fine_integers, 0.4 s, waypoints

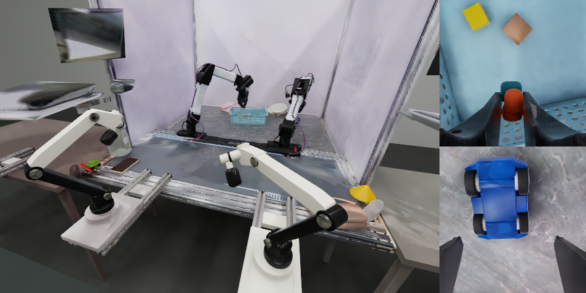R 478 -389 80, 12 32 -94, 92 -39 -2, 83. L 371 19 125, 65 -4 -76, -3 -100 3, 18. Camera -1119 -234 550, 85 25 -46, 29 -96 0
47839,-38928,8015,-24254,-16055,-4085,8309,37078,1897,12495,29100,-201,10742,1754

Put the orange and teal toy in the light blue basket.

47832,-38959,8011,-24254,-16055,-4085,8428,44375,-7365,11104,27652,536,15115,0
